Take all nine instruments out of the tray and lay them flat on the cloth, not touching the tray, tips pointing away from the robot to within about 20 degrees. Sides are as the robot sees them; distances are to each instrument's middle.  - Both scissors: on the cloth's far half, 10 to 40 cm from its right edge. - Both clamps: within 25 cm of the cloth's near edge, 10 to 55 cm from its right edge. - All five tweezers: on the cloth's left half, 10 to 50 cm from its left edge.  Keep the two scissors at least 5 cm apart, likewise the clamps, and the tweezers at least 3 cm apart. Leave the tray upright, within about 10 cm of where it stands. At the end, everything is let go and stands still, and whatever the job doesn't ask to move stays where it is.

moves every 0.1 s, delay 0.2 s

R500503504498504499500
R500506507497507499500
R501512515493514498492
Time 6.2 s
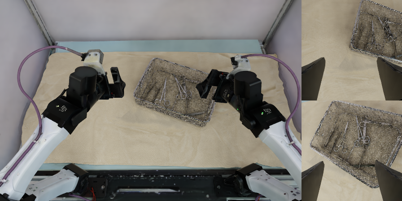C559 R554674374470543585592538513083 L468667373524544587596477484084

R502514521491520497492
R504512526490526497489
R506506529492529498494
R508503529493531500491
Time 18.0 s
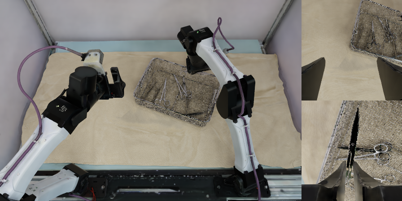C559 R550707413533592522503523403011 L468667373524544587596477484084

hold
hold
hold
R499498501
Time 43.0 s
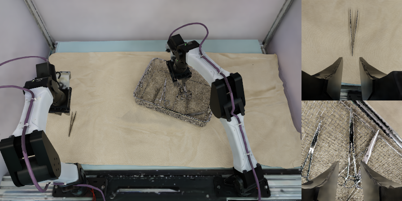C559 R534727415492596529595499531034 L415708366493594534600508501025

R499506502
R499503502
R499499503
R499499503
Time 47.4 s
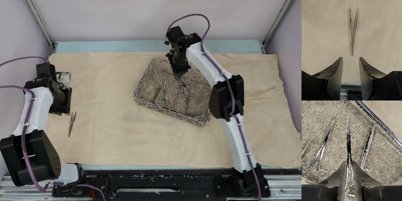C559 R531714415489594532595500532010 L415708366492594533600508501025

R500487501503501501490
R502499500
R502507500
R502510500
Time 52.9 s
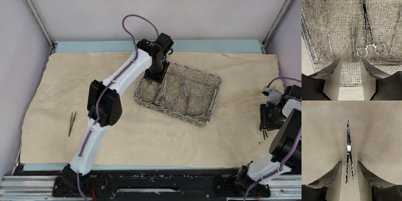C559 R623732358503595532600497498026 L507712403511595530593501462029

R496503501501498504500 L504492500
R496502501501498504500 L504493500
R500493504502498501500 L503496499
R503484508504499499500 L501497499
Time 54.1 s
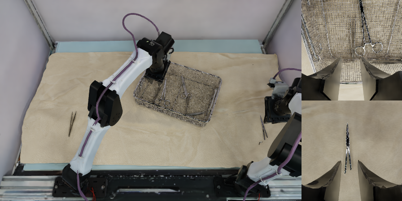C559 R624719361501594535600499500026 L508710403512595530592500462029

R499472498
R499476498
R499478497501500499500
R498479495500500500500
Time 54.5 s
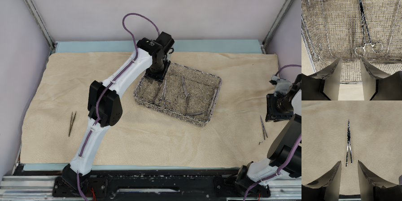C559 R624715360500594534600500500026 L508710403512595530592500462029

R497478495
R497477495500500500500
R498480496
R499482498
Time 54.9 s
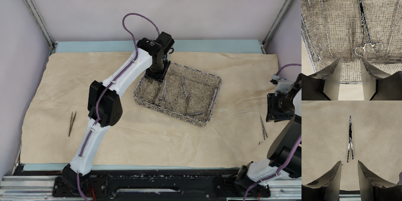C559 R623713359498595532600502500026 L508710403512595530592500462029

R500484499
R500484500
R501484501502500498500
R501484501502500498500
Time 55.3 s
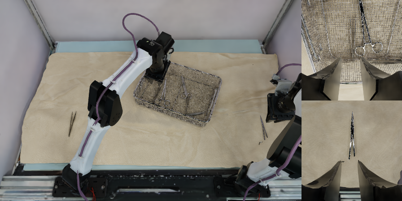C559 R622713358497595530600503501026 L508710403512595530592500462029

R501485502503500497500
R500491500
R500497499
R500502499
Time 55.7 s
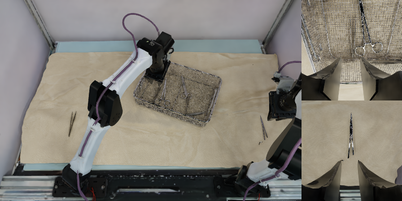C559 R623708359499594534600501501026 L508710403512595530592500462029

R500503499
R500503500
R500503500
R500503500
R501503500
R501503499
R501503499
R501503500
R500503500 L500507500
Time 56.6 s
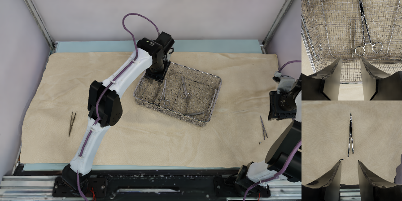C559 R623708358500594534600500500026 L508710403512595530592500462029

R500503500 L500514500
L500529499500500500507
L499533499501500500507
L501527502503500498505
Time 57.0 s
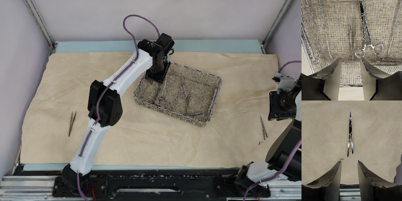C559 R623708358500594533600500500026 L508716402511595528592501462031

L504512506505500496500
L506501509507500495500
L506497508507500495500
L504496505505500496500
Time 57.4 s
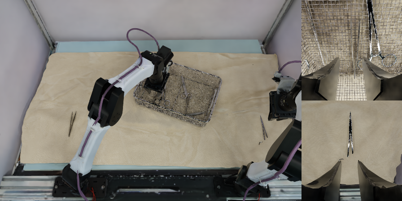C559 R623708358500594533600500500026 L507728401509596526592501462035

L502496504504500497500
L502495503504500498500
L501496502503500498500
L500498500
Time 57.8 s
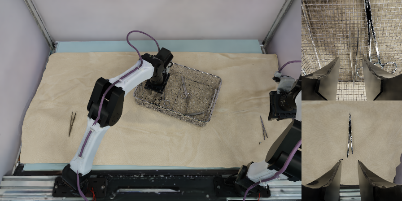C559 R623708359500594533600500500026 L508730402511595528592501462035

L499500500
L500501500
L499503500
L499504499
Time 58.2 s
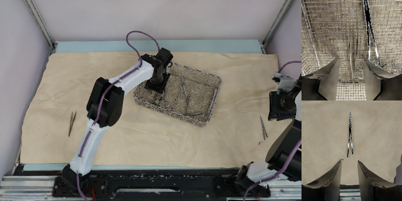C559 R623709358500594533600500500026 L508730403512595530592500462035

L498505499
L499505498
L498505498
L498505498
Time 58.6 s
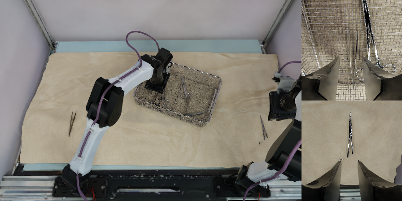C559 R623709358500594533600500500026 L508730403513594531592500462035

L498505498
L498505498
L498505498
L498505498
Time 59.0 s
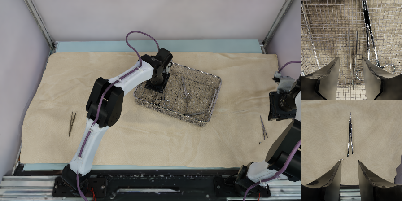C559 R623709358500594533600500500026 L508730403513594531592500462035

L498505498
L498505498
L498505498
L498505498
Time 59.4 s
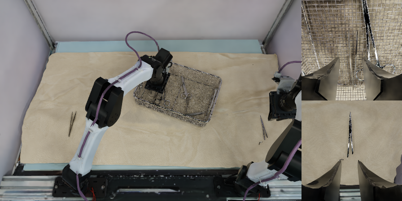C559 R623709358500594533600500500026 L508730403513594532592500462035

L498505498
L498505498
L498505497499500501464
L498505497499500501464
L498505497498500501475
L496505496498500503500
L496505496498501503500
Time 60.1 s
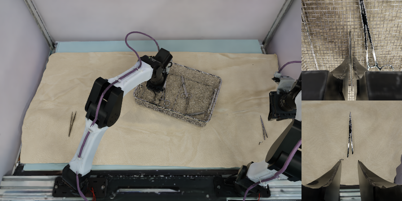C559 R623709358500594533600500500026 L509730403515593532592498462004

L496505496498501503500
L498498501499500501496
L501491505501500500496
L502478507
L503464508
L505445510504500498496
L505429510506501496496
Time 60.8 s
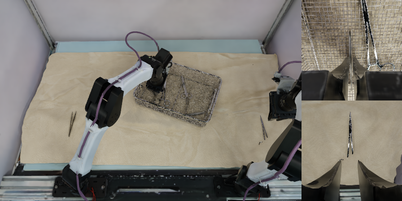C559 R623709358500594533600500500026 L508729403513595530592499462004

L502434503505501497496
L497445497502501499496
L496464494
L497473497
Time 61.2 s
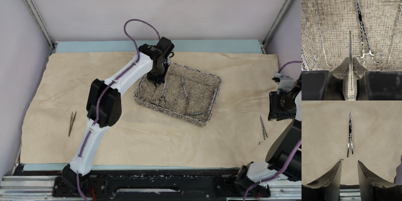C559 R623709358500594533600500500026 L509714404514594532592499462004

L500481501
L502483504503501498496
L505483507505501497496
L506482508505501496496
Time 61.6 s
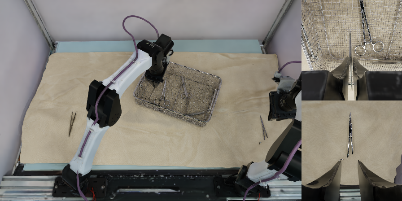C559 R623709358500594533600500500026 L507712401512595528592500462004

L506485508505501497496
L504489506504500497496
L502493503
L500498501
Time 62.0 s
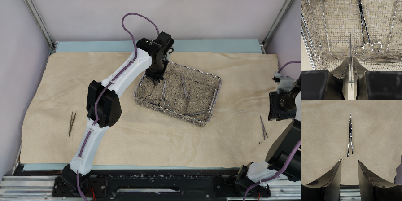C559 R623709358500594533600500500026 L508708403514594532592499461004

hold
hold
hold
hold
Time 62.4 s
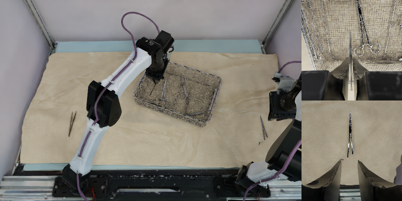C559 R623709358500594533600500500026 L509708404515593533592499461004

L499498499
L500496499
L500494500
L500494499
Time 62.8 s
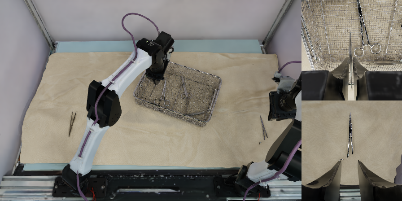C559 R623709358500594533600500500026 L509709404514594532592499461004

L500494500
L500494499
L500496500
hold
hold
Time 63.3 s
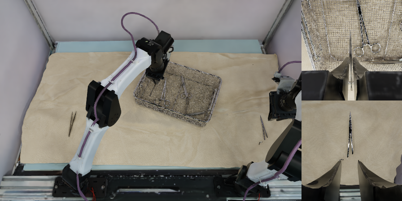C559 R623709358500594533600500500026 L509708404515593533592499461004

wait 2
R495500503 L494499497
R490500507 L488497494499498501496
R479500514 L475494488499497501496
R472500519 L465489487500495500496
R469500522 L459487488501493499496
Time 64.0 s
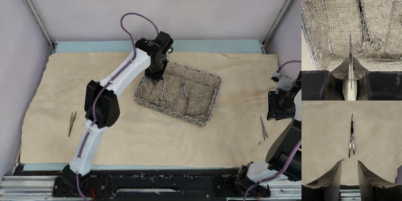C559 R620709360499594533600501502026 L507708401514594531592499461004

R470500524500503499500 L457487491503492498496
R472500525500504499500 L459491491503492498496
R473500527500504498500 L460498489502493499496
R473498530501504498505 L460503489501493500496
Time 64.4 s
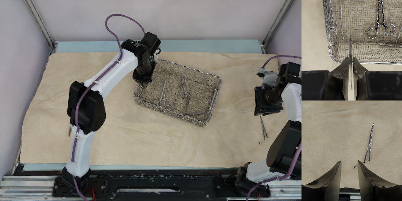C559 R608709365496595531600502505026 L493703395512594532595499468004

R473493534503504497505 L459506489501493500496
R474490537505504497500 L459508488500493500496
R473490538506504497500 L458511488500494500496
R473491537505504497500 L459512488501494500496
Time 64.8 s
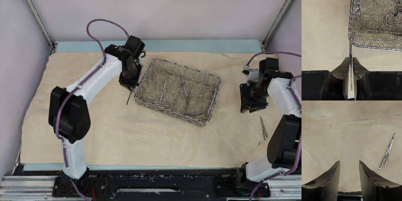C559 R596711371495596528600503507031 L479703389509594533597499475004

R472492537505504497500 L460515488501495500496
R472492537505504497500 L461517488500495500496
R471492537505504498500 L461518489500496500496
R471492537505504498500 L461519489500496500496
